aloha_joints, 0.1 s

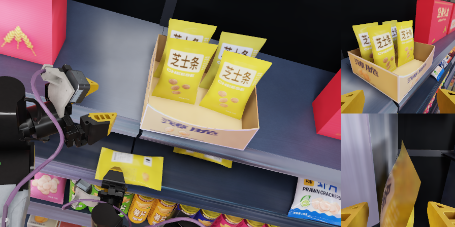R joints 65 152 83 63 63 -85, 362 153 22, 100 4 -5, 5 2 100, 54. L joints 19 56 62 -7 69 0, 281 211 427, 64 -77 -1, -77 -64 1, 68. Camera -174 155 984, 64 -10 -76, 13 -96 24
[0.327, 0.977, 1.084, -0.113, 1.197, -0.006, 0.73, 1.141, 2.658, 1.448, 1.102, 1.094, -1.492, 0.58]

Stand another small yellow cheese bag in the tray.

[0.327, 0.977, 1.084, -0.113, 1.197, -0.006, 0.74, 1.129, 2.646, 1.460, 1.096, 1.082, -1.509, 0.52]
